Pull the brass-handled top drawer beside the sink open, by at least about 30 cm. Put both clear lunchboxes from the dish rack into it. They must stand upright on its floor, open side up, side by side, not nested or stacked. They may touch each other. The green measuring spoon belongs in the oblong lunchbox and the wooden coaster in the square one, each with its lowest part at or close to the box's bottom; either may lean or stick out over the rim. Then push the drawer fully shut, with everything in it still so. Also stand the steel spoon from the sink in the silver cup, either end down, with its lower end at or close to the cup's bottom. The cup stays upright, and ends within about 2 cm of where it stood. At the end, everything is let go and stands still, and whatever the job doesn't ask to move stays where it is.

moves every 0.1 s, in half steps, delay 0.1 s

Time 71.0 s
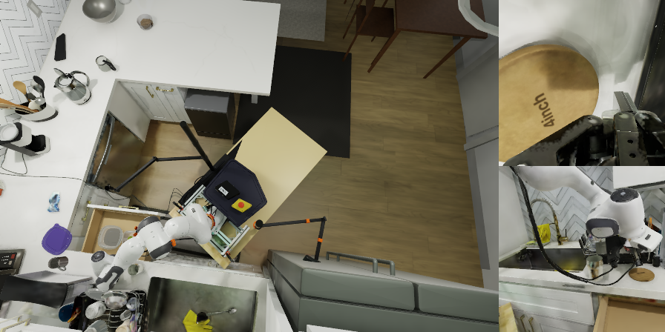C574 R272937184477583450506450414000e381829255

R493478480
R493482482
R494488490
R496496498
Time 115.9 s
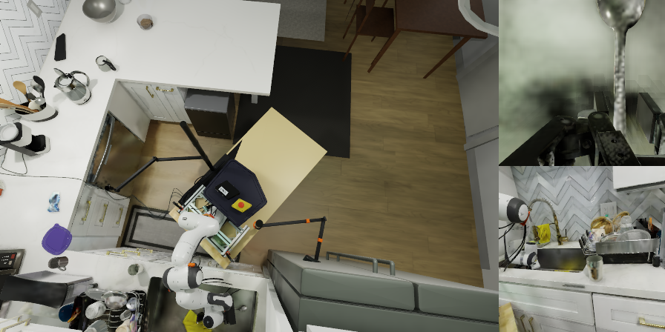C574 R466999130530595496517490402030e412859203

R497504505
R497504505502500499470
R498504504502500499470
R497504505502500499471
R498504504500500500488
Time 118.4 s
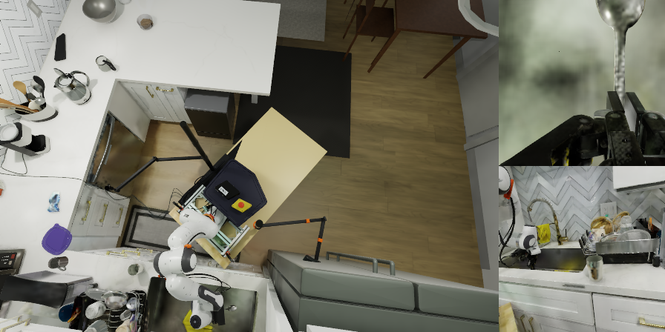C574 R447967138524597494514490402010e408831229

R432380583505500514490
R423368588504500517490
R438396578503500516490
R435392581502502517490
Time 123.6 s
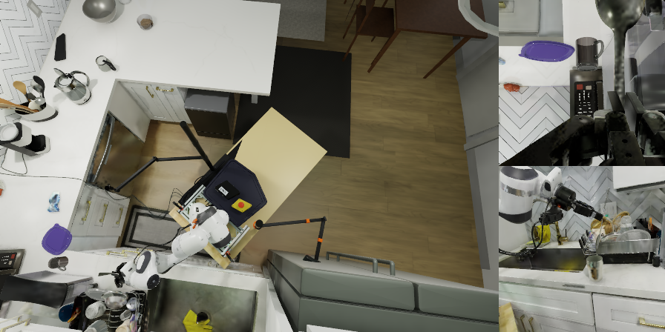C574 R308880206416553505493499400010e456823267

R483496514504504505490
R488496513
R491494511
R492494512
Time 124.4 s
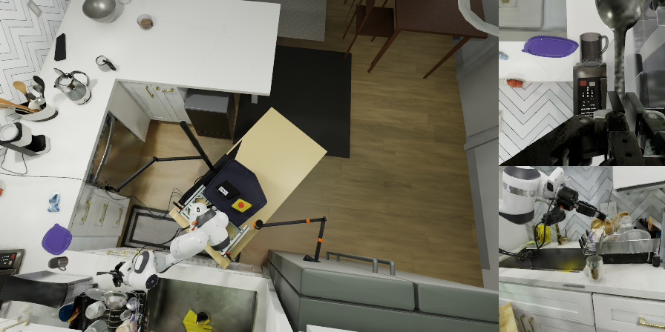C574 R305880207415552507492500400010e455823264

R502494506
R503494503
R504496505
R504496505
R504496505
R504496505
R504498505
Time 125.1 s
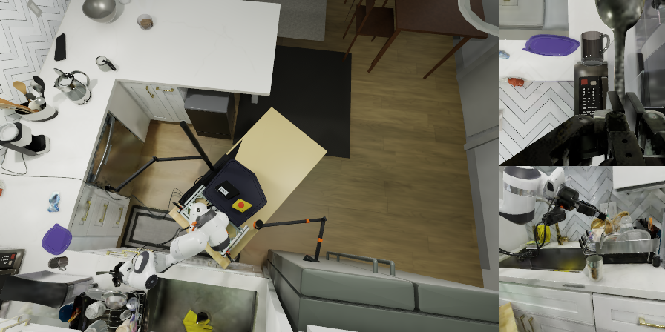C574 R305880207415552507492500400010e455823264

R504500505
R504502505
R503504503
R503504503
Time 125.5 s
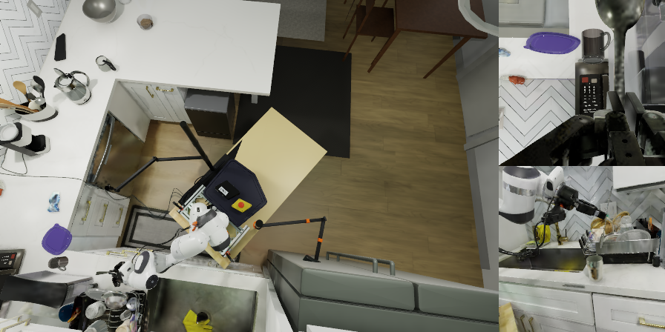C574 R305879207414551507492500400010e455823264

R503504503
R503504500
R503504500
hold
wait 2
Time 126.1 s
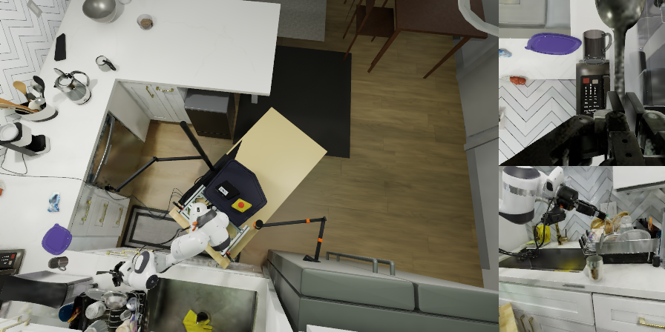C574 R305879208414551508491500400010e455823264

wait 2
R507522499
R511544498
R517570498
R518584500
R510562502
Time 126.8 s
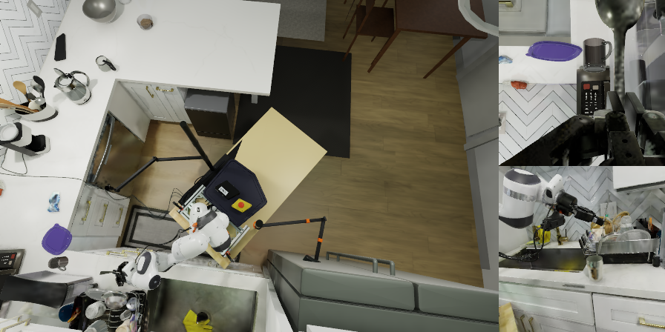C574 R308886207415552508491501400010e456824262

R510562502
R511562501
R509548498
R511558498
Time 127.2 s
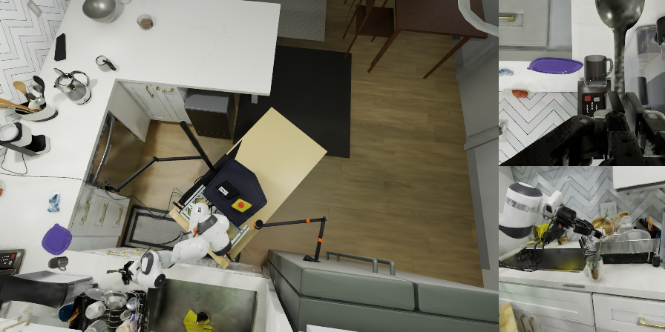C574 R310897207415552509491501400010e457825257

R511564498
R509550498
R506540498
R505526496
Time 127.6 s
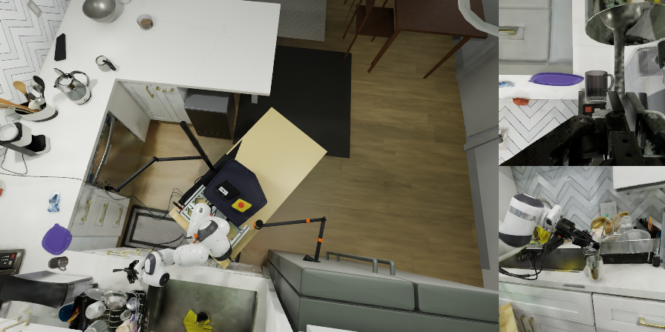C574 R313908207415552509490501400010e457827250

R503518492
R502516490
R501510492
R498504491
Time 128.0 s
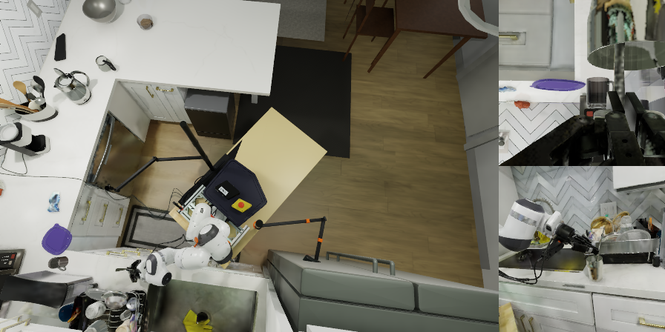C574 R314913208415552510490502401010e458829246

R498498491496496501530
R496494490496496501530
R496492490496496501530
R498492489496496501519
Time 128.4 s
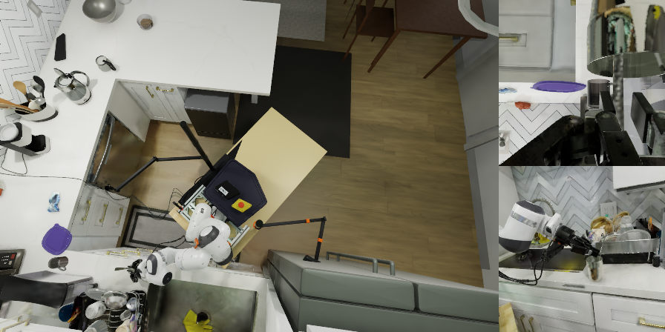C574 R314914208415552510490502401027e458830245

R498492489496496501506
R498492491
R498492494
R497496497
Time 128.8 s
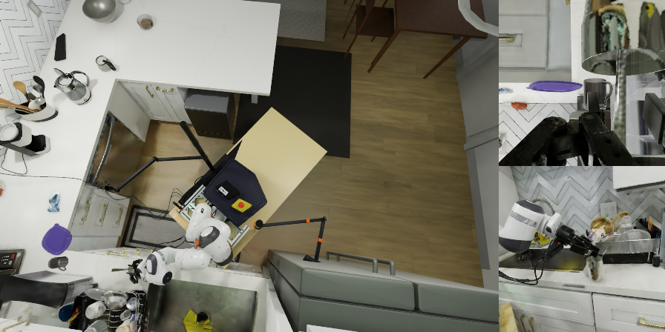C574 R314913207415552508491500400040e459831244

R497498497
hold
hold
hold
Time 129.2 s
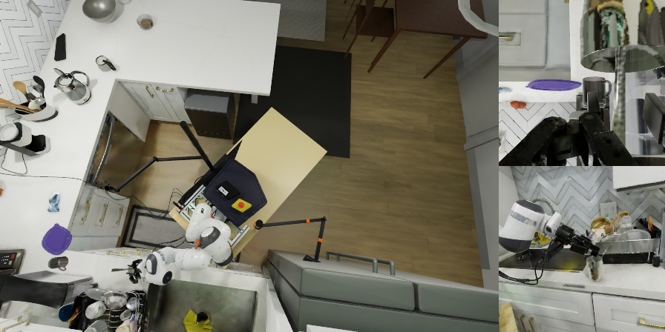C574 R314913207415551507491500400040e459831245

R524482495
R552464492
R581444490
R606438490
R624438493
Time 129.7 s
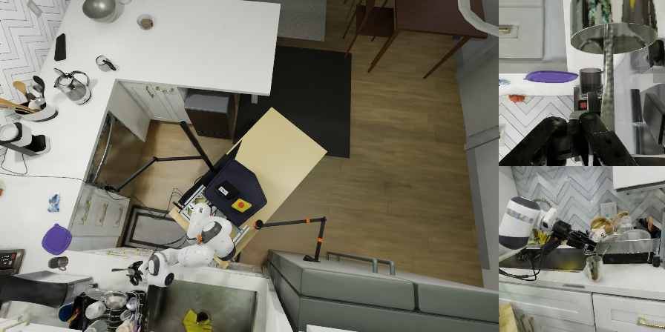C574 R318906204413549506492499400040e463830253

R629438499503500495500
R596462509503500495500
R561486518505500493500
R528512526505502490500e506504543
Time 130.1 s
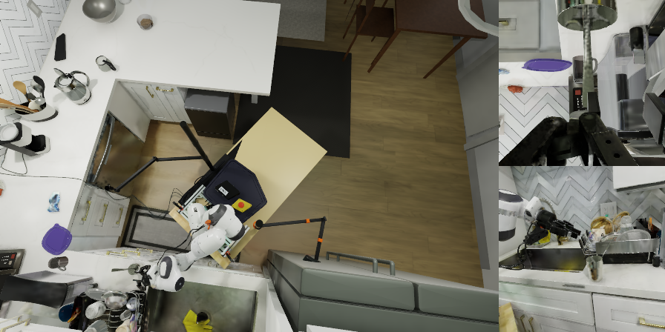C574 R335893200412547504494497400040e471832275

R509528529505504488500
R505532524505504485500
R507532520507502486500
R509528511505502488500
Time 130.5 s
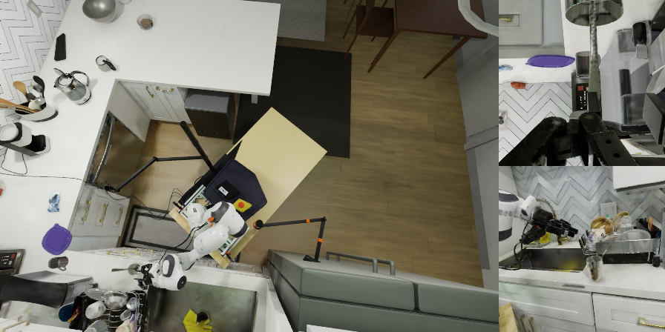C574 R335894203412547506492497400040e473833278

R510522502505500490500
R507516496503498492500
R503510495
R499506496
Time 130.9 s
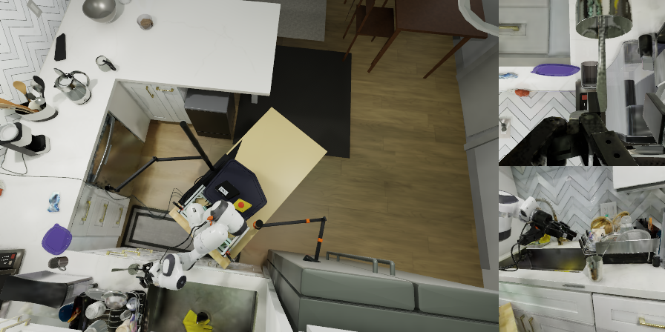C574 R337896204414550507492500400040e473833279

R497502497
R497498497
R499496496
R499492496
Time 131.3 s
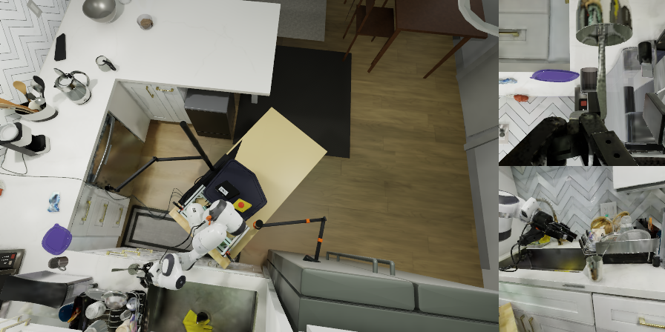C574 R337898204415552507492500400040e471832280

R499492496
R499492496
R497494497
hold
hold
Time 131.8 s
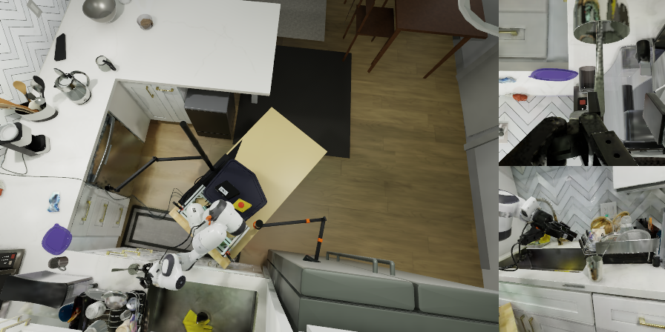C574 R337897203415552507492500400040e471832280

hold
hold
hold
hold
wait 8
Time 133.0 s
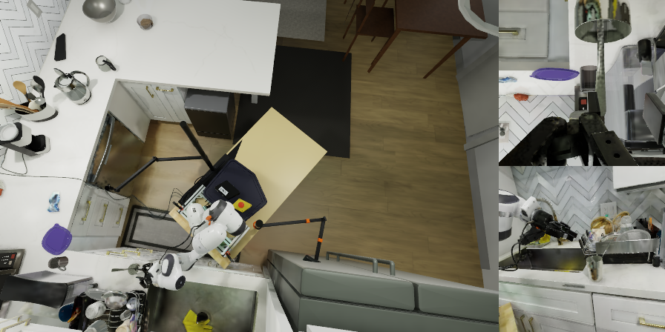C574 R336897204415552507492500400040e471832279

done
